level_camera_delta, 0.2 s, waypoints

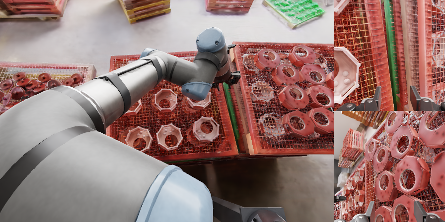R 837 523 252, -66 52 55, 58 81 -7, 58. L 254 596 372, 44 90 8, 90 -44 -5, 44. Camera 762, 1 92 39, 100 -1 0

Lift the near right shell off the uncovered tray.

R388475496492500505499 L464504407497508527492
